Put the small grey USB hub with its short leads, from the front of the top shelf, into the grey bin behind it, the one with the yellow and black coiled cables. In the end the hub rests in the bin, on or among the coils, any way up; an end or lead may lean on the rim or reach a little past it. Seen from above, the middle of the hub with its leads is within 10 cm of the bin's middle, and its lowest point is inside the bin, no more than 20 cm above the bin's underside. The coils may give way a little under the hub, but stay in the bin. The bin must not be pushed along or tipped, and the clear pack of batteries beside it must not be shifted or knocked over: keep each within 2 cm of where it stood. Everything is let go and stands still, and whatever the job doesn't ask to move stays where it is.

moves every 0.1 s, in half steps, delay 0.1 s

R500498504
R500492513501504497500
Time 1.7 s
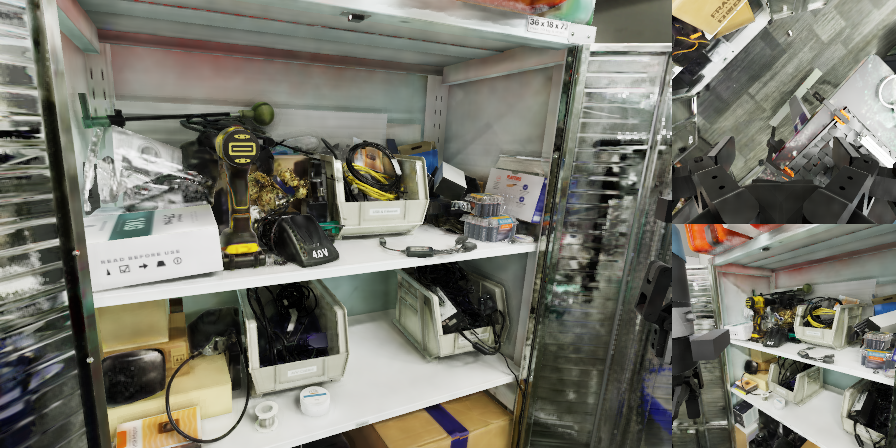C513 R597557338502600499595498468085

R501484530503508492500
R499474551505514487500
R497464574510522482500
R491456596512528479500
R483448620517532475500
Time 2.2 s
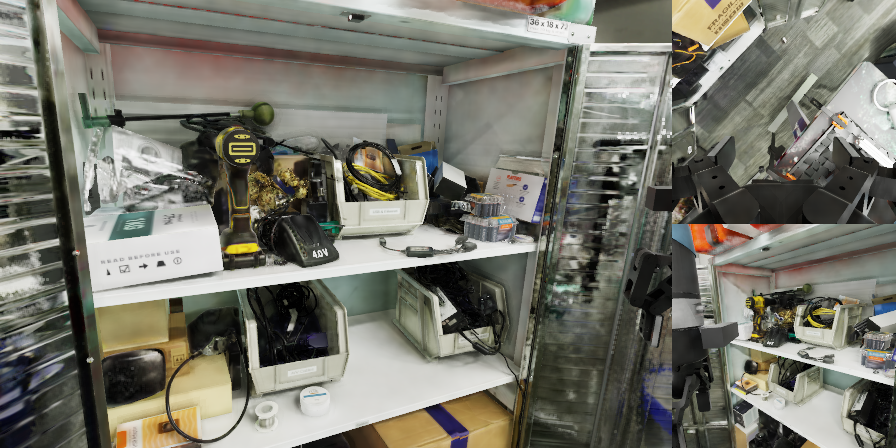C513 R597554344506600501593495463085

R472444640522538472500
R458442658527542472500
R441442674533546472500
R422444685540548473500
R402448690546550475500
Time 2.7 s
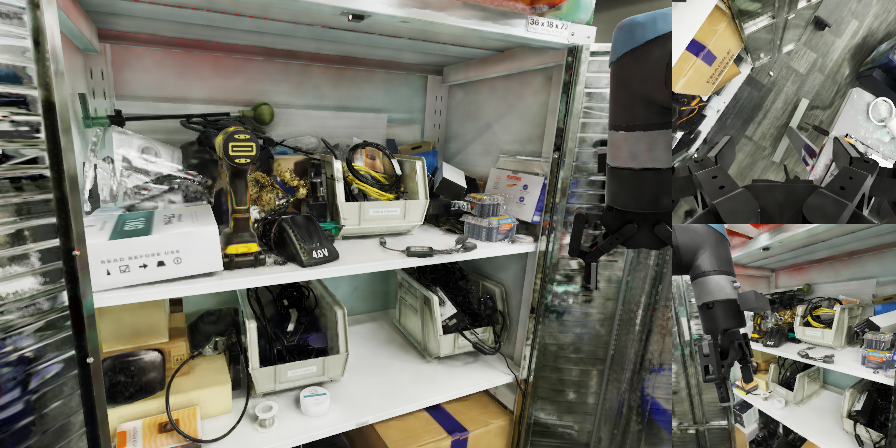C513 R593545365521597510582488444085

R383454692552550478500
R364460688556550483500
R347468680558548487500
R332476667560546492500
R323484652562544496500
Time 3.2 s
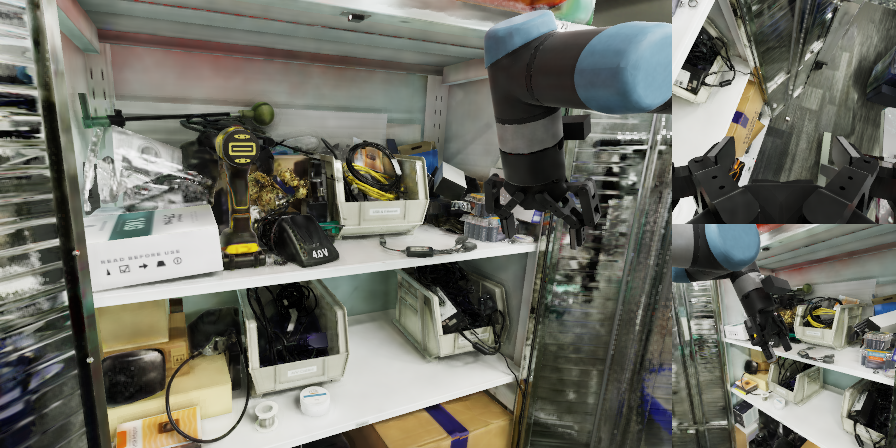C513 R575538394536589527563498423085

R319492633562540500500
R322498615559536504500
R328504596555532505500
R342508577550528508500
R362510559544524509500
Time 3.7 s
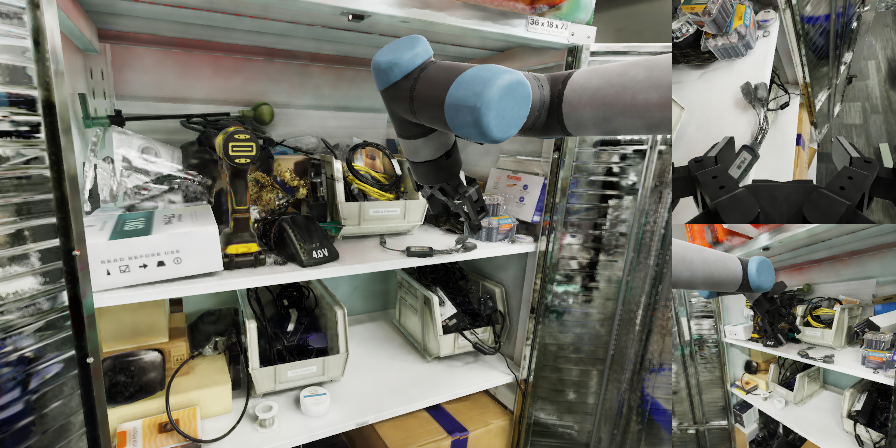C513 R549536414544578545546524414085

R386512544536518507500
R416510528527514505500
R446508516517508503500
R468508508510504502500
R482506504
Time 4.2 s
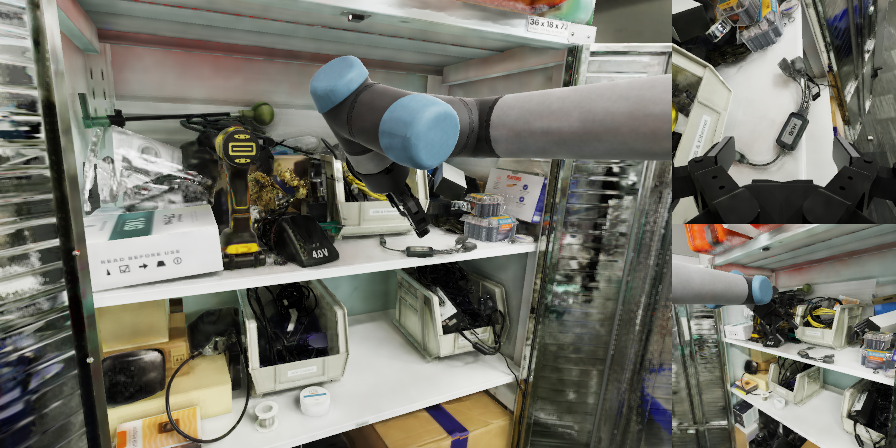C513 R534537420546570554537540416085

R490506502
R494506501
R496504502
R498504501
hold
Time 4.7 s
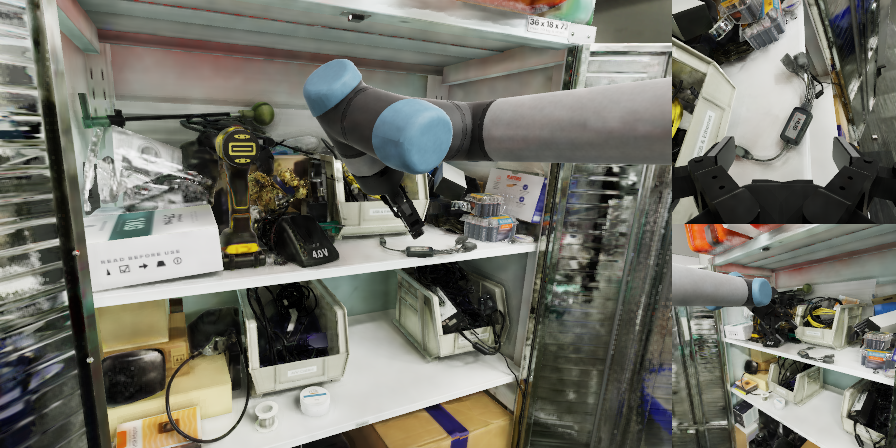C513 R532537420546570555536542417085

hold
hold
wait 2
R507508506494508501468
R513516514489516501468
R517520518486522502468
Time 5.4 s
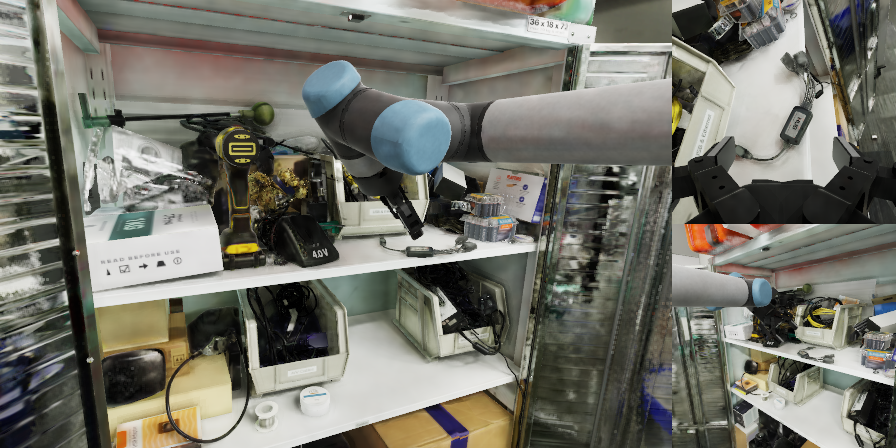C513 R532538421546570554536541416085

R523526520481530502490
R525528521478536504477
R522526519479534503490
R523526516478536504500
R522524514478536504500
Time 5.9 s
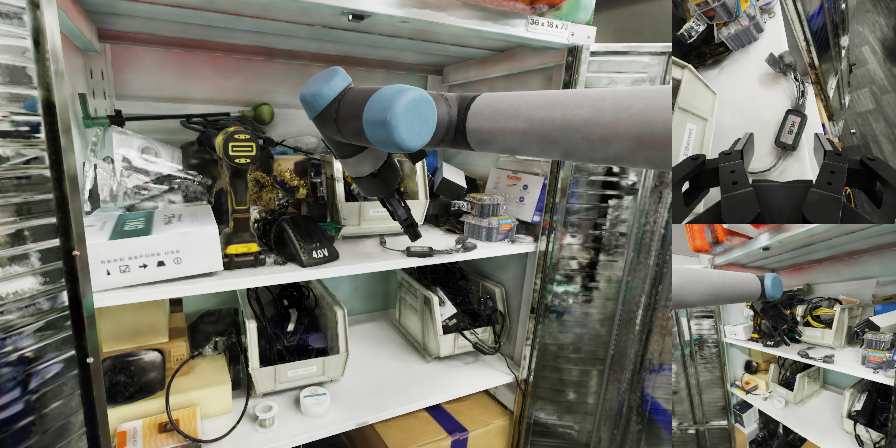C513 R535541424552575540522533408053

R521524512479536503500
R518520510483528501500
R517518508486522502500
R517518508487518501500
R517518508489516501500
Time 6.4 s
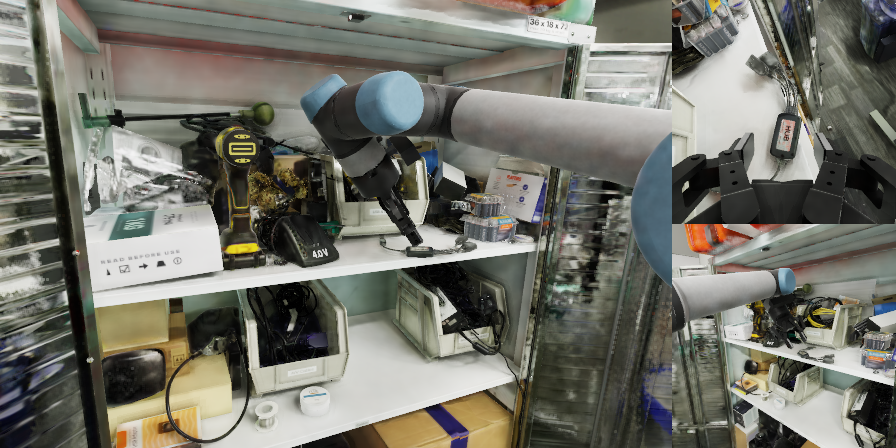C513 R537545425557579524507524403053

R517518508491514500500
R516518506492514502500
R516516506492512502500
R513516505494512501500
R513514505494510501500
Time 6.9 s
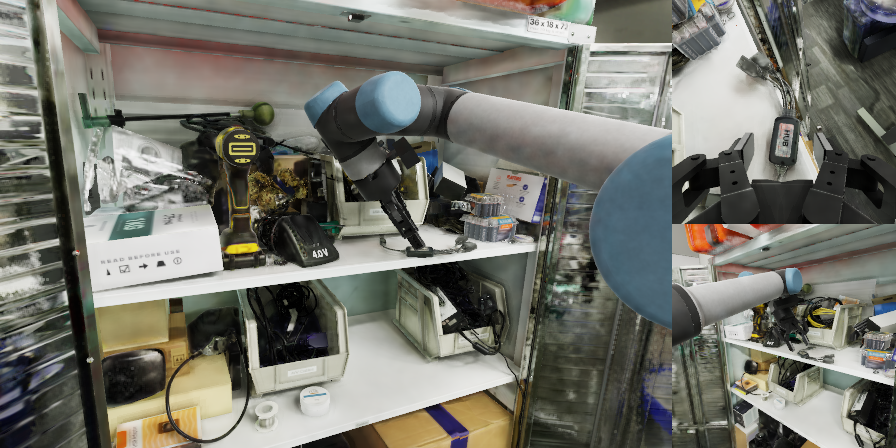C513 R539547426558580516500520402053

R511512504494510501500
R511510504496506502500
R511510504
R510510502
R508510503
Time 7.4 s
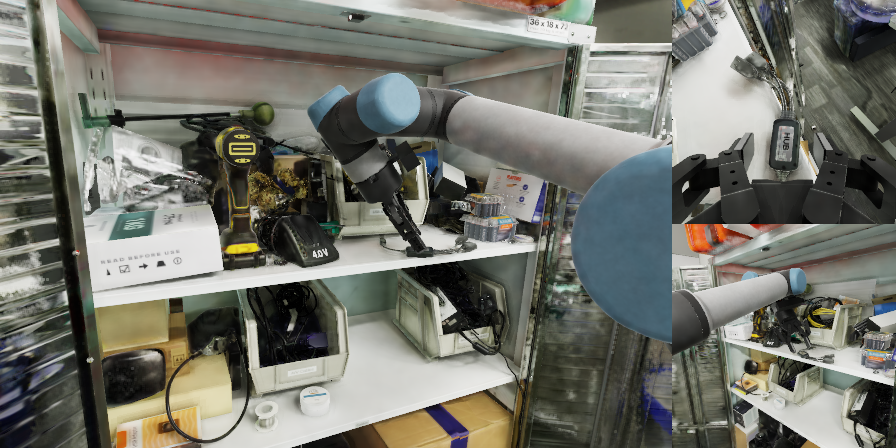C513 R540549427558581512496518402053

R510508502
R509504500
R509502500
R509500500
R509500500
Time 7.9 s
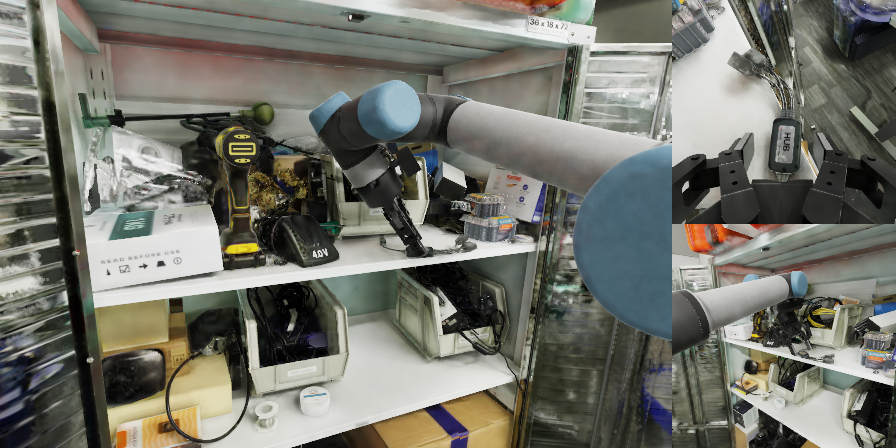C513 R540551427558581512496517402053

R509500500
R509500500
R509500500
R509498500
R509496500
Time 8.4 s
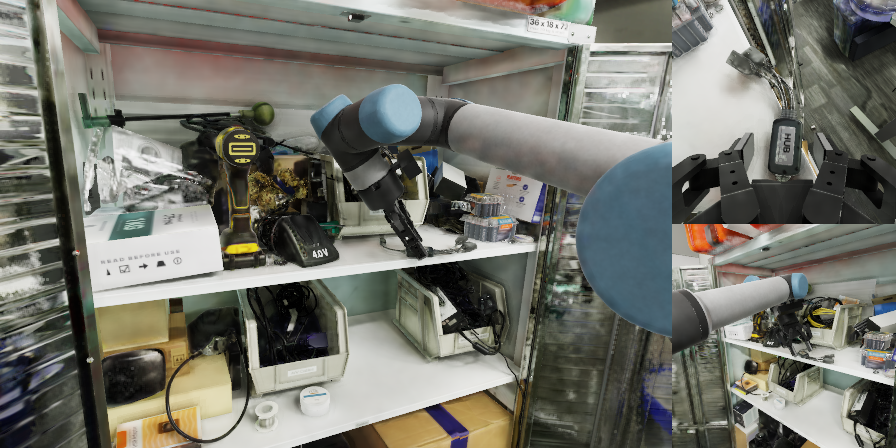C513 R541552427558581512496517402053

R508494498
R506494499
R506494499
R504496498
R502496499
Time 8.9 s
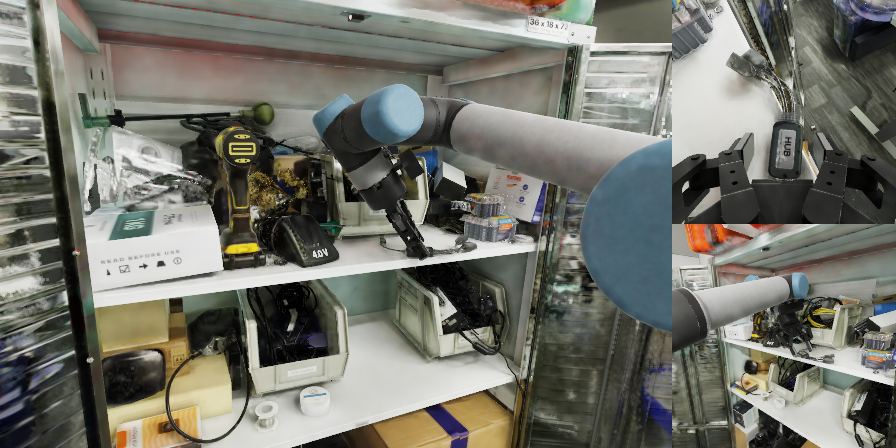C513 R542552427558581512496518402053

hold
hold
hold
hold
R500500500499500498460
R498502501499500498460
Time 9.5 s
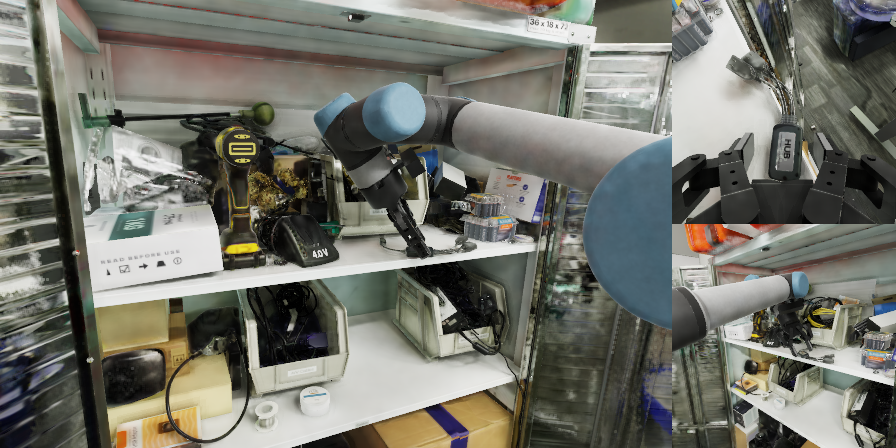C513 R542551427558581512496518402053

R498502501500500500460
R498504501
R498506501500500500460
R498506501500500500469
R498506501500500500473
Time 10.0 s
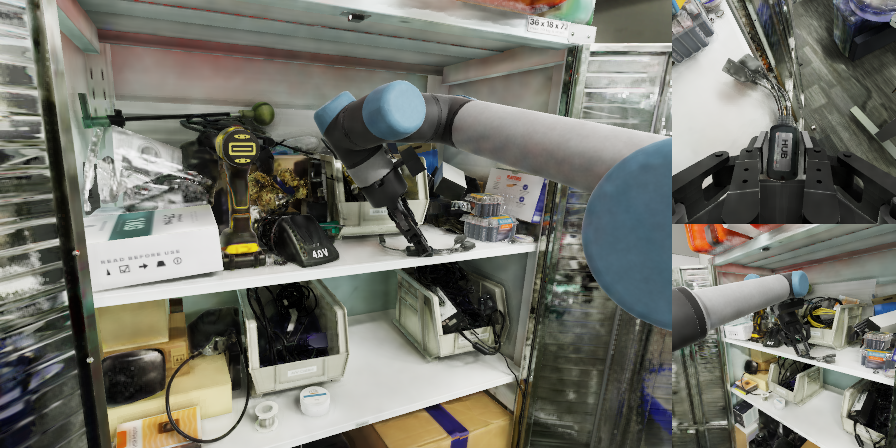C513 R542551427558581512496518402028

R500506500500500500473
R500506500500500500473
R500506500
R500504500
R500504500
R500504500
R502494486
R506484471499498498490
R510470454501482497490
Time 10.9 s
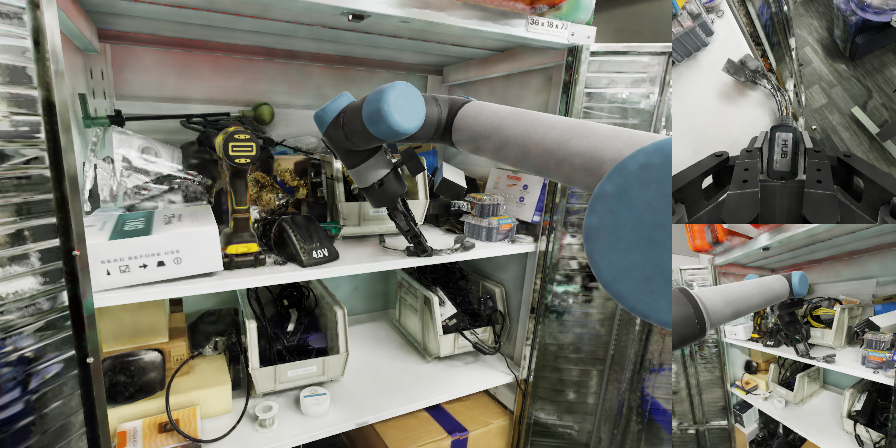C513 R542551427558581512496518402027

R511456442504466494490
R512450444507450492490
R510446449509440491490
R508450461510436489490
R507454468512434488490
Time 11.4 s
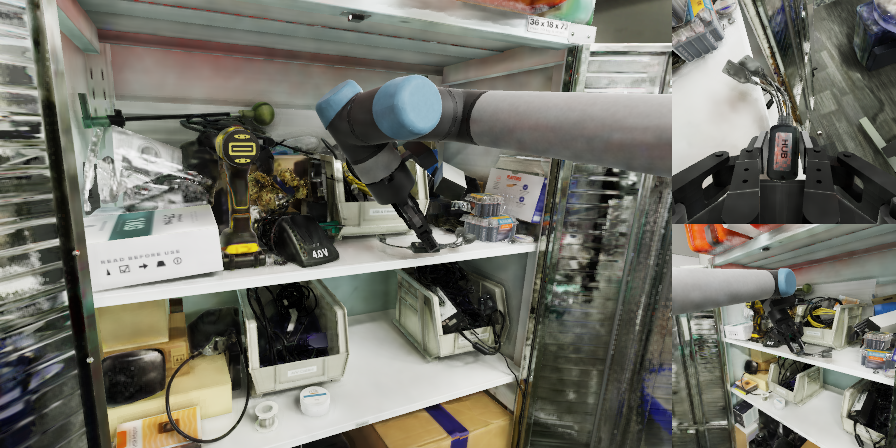C513 R543546421557579524514519403027

R505456478512434488490
R504460485512434488490
R502462490512434488490
R500462496512434488490
R497464499512432488490
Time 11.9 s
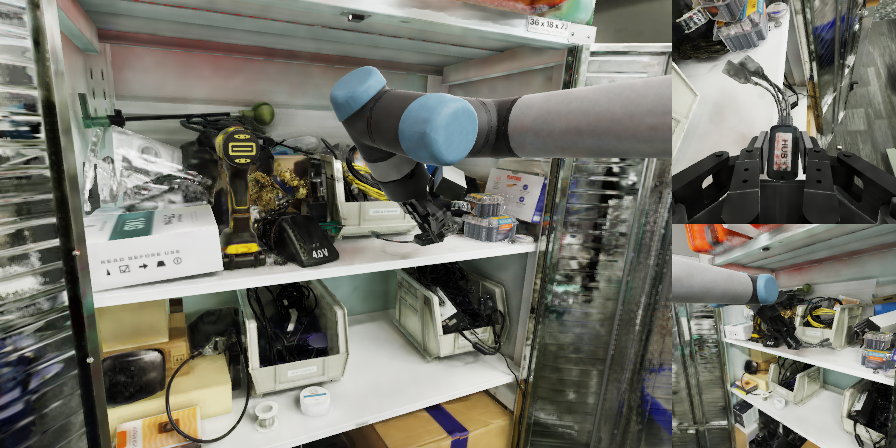C513 R544541418549574547547523415027

R497464503512432488490
R495464509513432490490
R494464511513432490490
R494464516513434490490
R494464520513434490490
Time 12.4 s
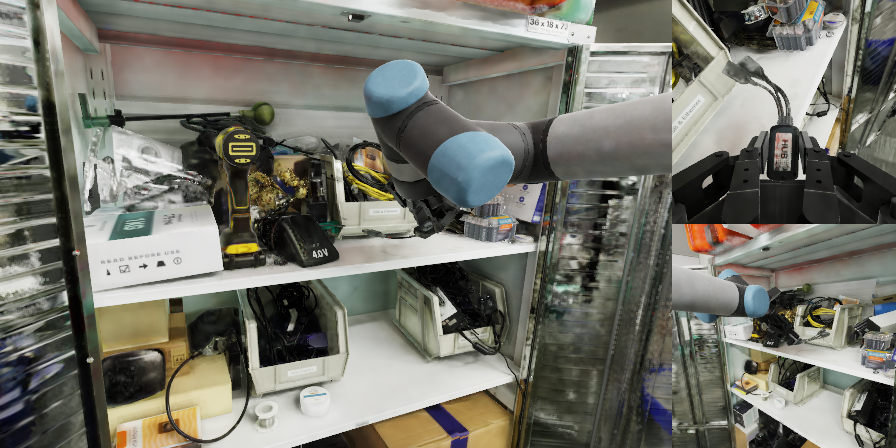C513 R542537419533568566575523438027

R492464526512434488490
R492462530512434488490
R489460538512432488490
R485456544512432488490
R479444560511442491490
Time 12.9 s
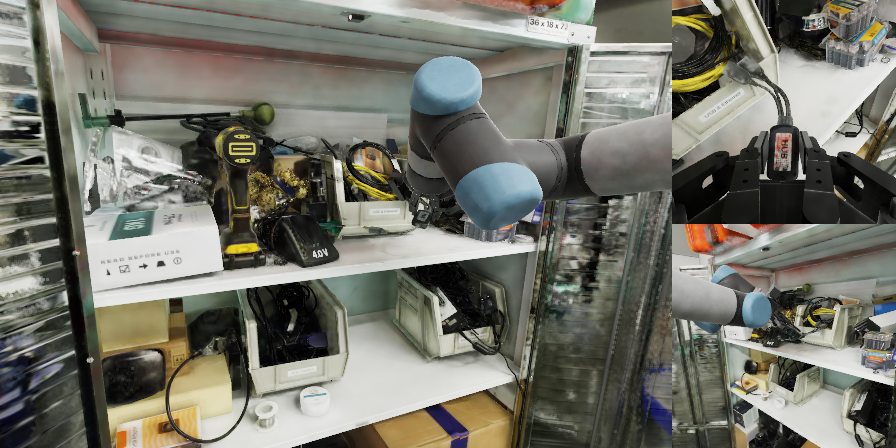C513 R540533424511563577593521469027

R475436575510452493490
R474432578508468494490
R474436578505482497490
R482452557504490498490
R489468538
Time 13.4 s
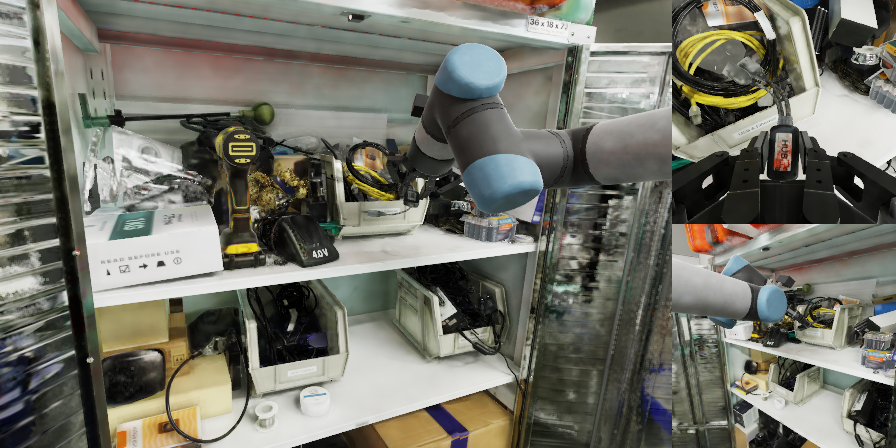C513 R536525434496560580598518492027

R497480521
R499488512
R501492506
R502496504
hold
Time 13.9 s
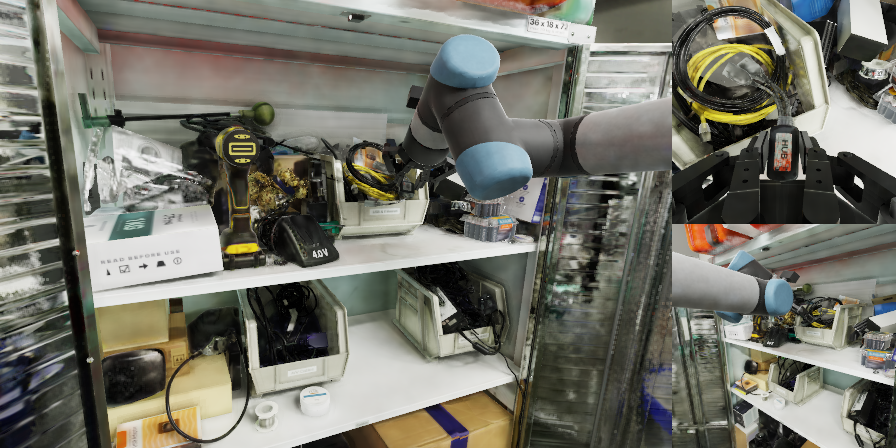C513 R535522438494559581598518493027

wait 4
R498500510504500498490
R497498521505498497490
R493496532509498496490
R494494529508498498490
R494492536508498498490
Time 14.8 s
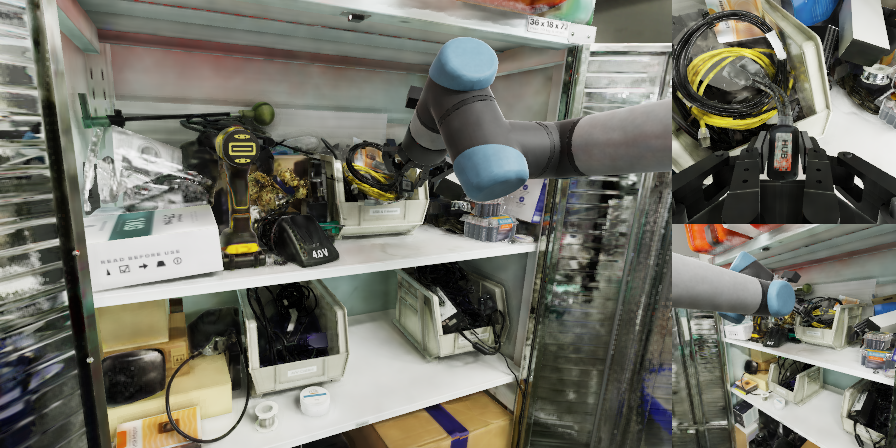C513 R535522440495558582598517494027

R495490537508500498490
R496490544506500499490
R495488546505500497490
R497490541
R497492541504502498490
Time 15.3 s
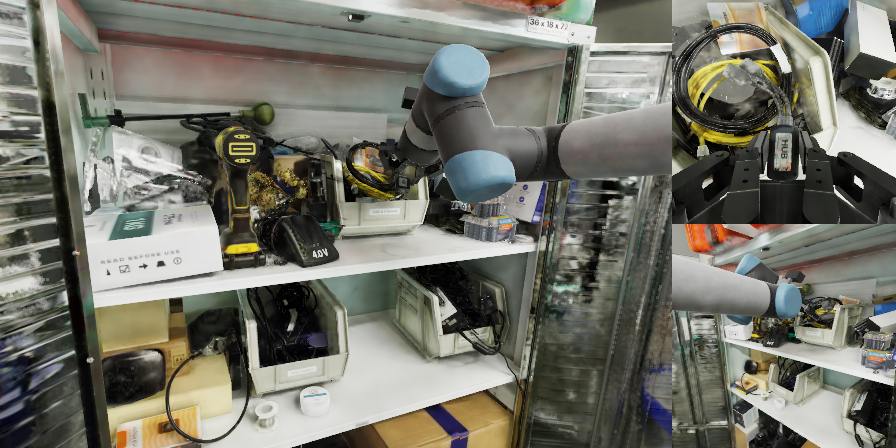C513 R534520445495555583598517495027

R496494539
R496496539
R495498537502504499490
R496498535
R496498530
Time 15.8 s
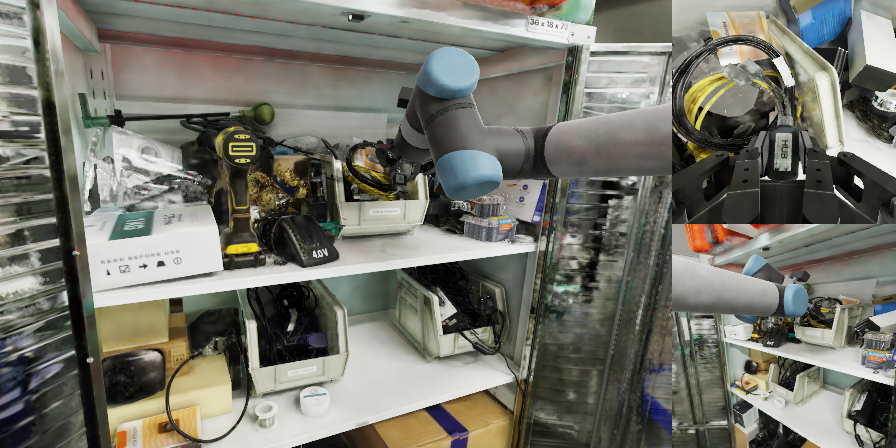C513 R534520451496554584599516495027

R497498528
R496500526500504500490
R497500523
R497502521498506501490
R496502520
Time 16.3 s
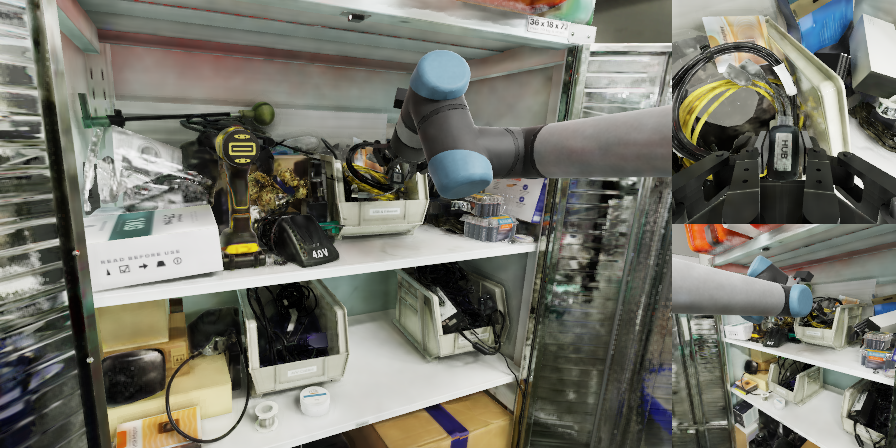C513 R533520455497553584598516493027

R497502517
R495502513
R494502511
R494502511498502501490
R494502511
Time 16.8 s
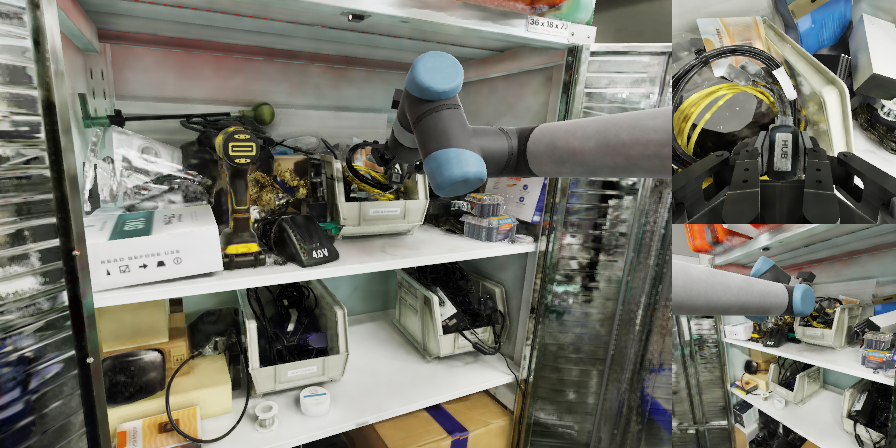C513 R533520457498554584598516492027

R495502509
R495502509499502498490
R496502506499504498490
R496504506
R494504507
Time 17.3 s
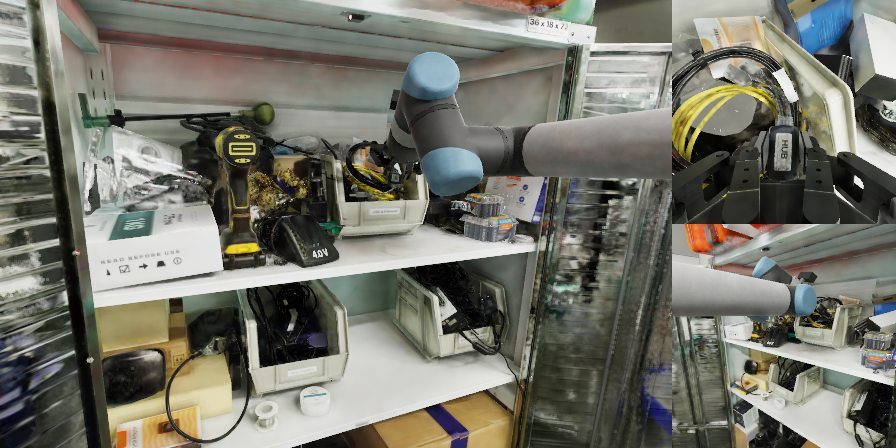C513 R533520459499555584598516490027

R494504505
R492504506498502501490
R492502506
R492502506
R492504506
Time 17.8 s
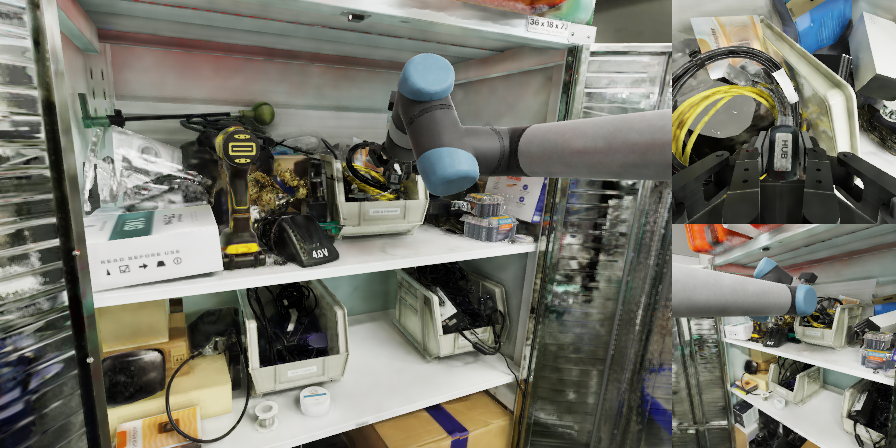C513 R532521460501555583598516489027

R494504505
R495502503
R496502502
R496502500
R496502500
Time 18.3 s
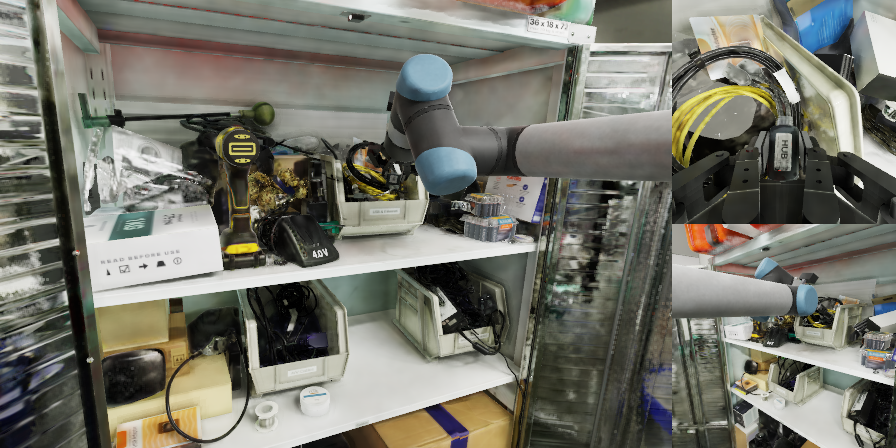C513 R532521461501555583598516489027

hold
hold
hold
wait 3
R500498500500502500517
R500498500500502500517
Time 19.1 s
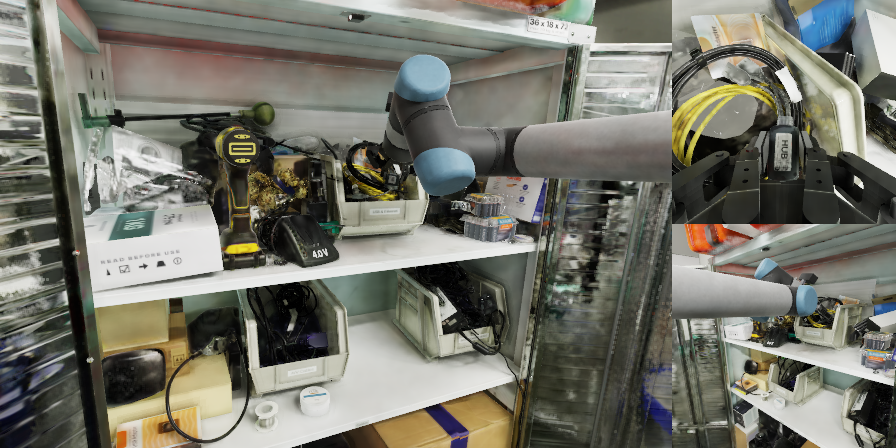C513 R531521461501555583598516489027

R500498500500502500517
R502500499500500500517
R503500501500500500517
hold
hold
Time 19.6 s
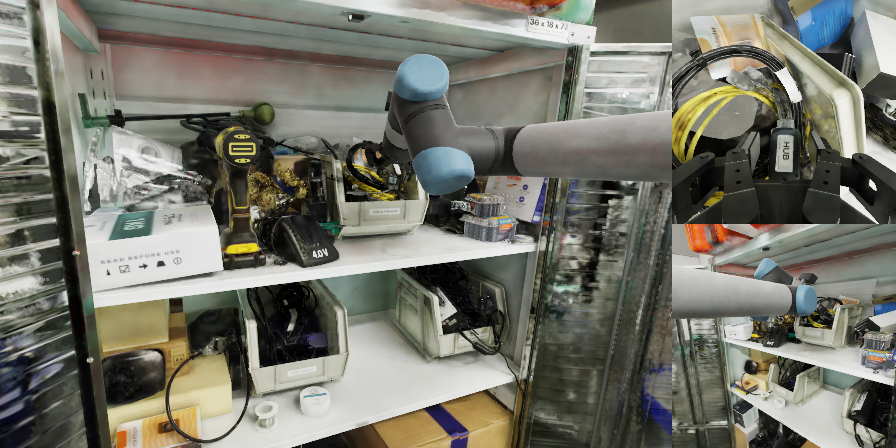C513 R531521461501555583598516488044

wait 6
R500490487
R500480476
R505458445509500505500
R509438419517500508500
R516424396523500512500
R523414382526500512500
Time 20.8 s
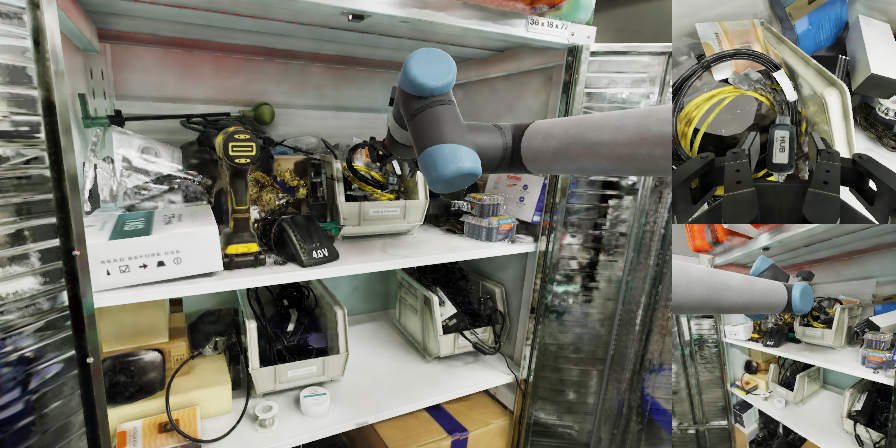C513 R532518456500553585598517488044

R518432404519500509500
R512450431514500507500
R505470458508500503500
R501482478
R499488487
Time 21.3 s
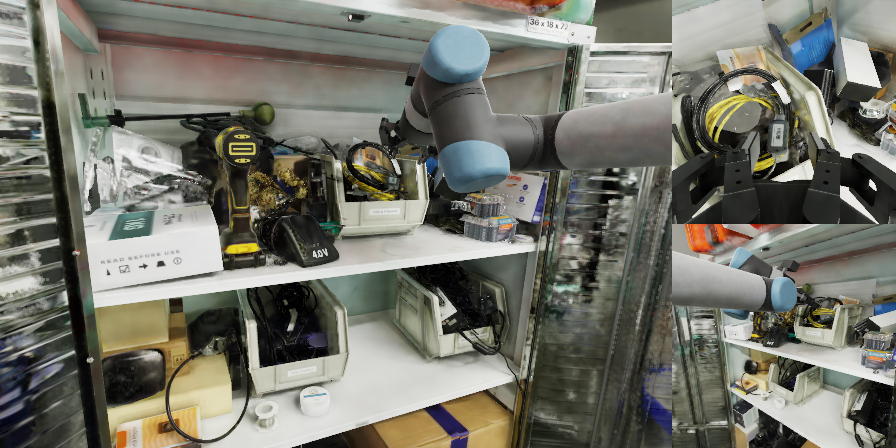C513 R535509444498546589597522490044

R498490492
R497492495
R498496496
hold
hold
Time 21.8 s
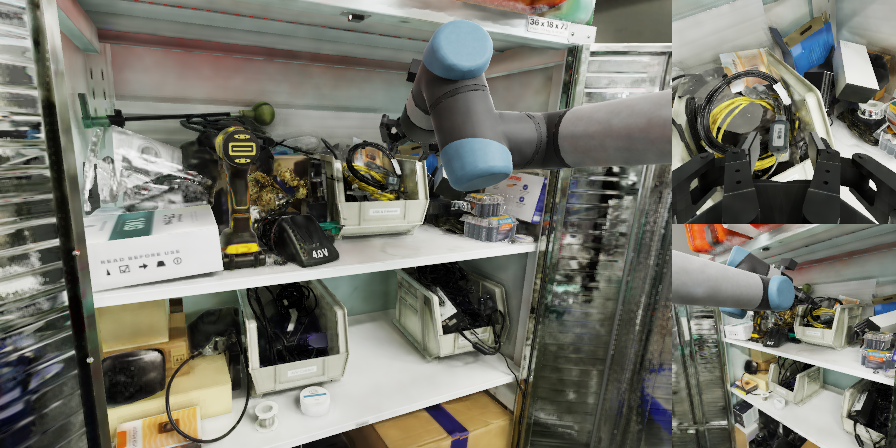C513 R535508443498545589597523490044

hold
hold
hold
hold
hold
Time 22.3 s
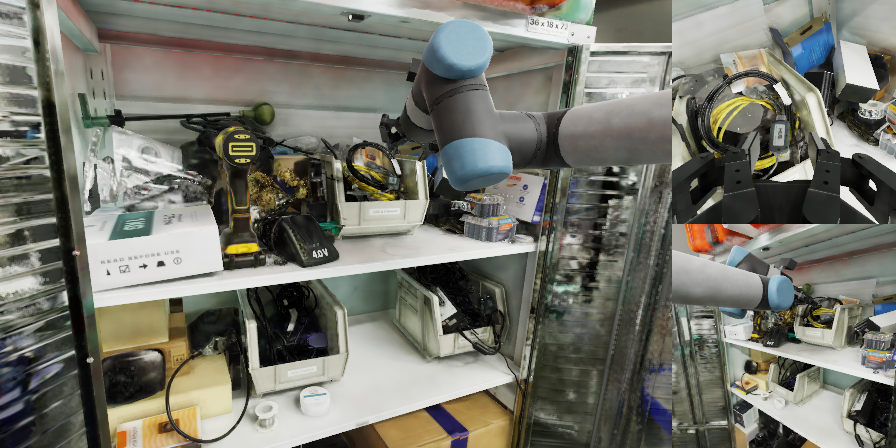C513 R535508442498545589597523490044

hold
hold
hold
hold
hold
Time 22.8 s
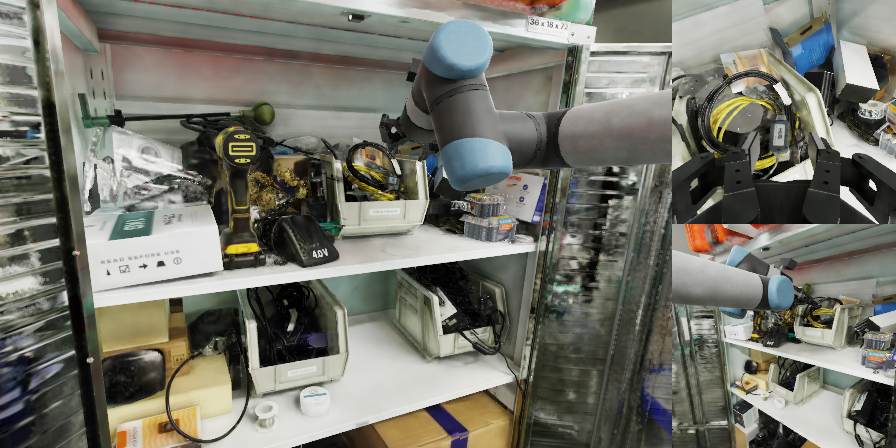C513 R535508442498545589597523490044

hold
hold
hold
hold
hold
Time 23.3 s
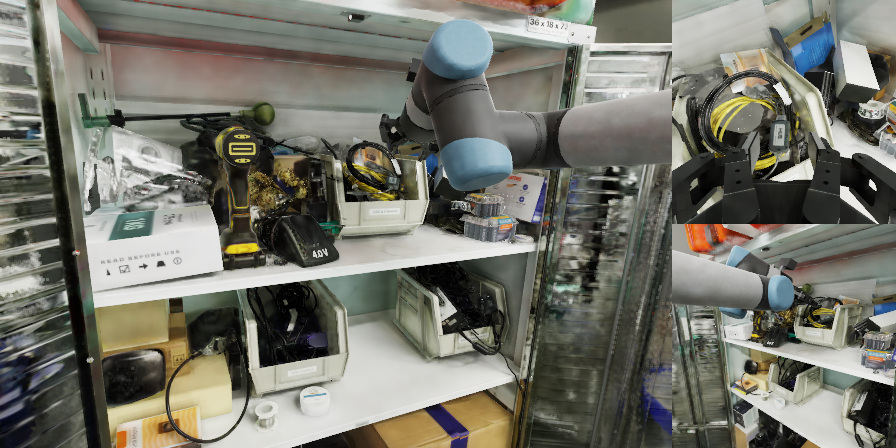C513 R535508442498545589597523490044

done
